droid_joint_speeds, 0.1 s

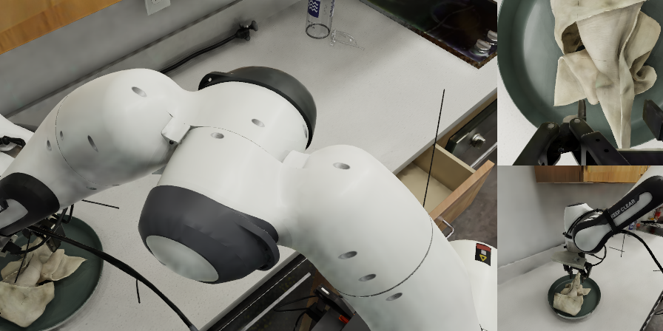R joints 22 40 -6 -93 4 132 90, 662 198 272, 0 -1 -100, 97 25 -1, 60. Camera 41 302 1113, 42 -46 -78, -74 -67 0

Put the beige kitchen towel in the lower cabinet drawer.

[-0.01, 0.05, 0.01, 0.00, 0.00, 0.07, -0.01, 0.32]
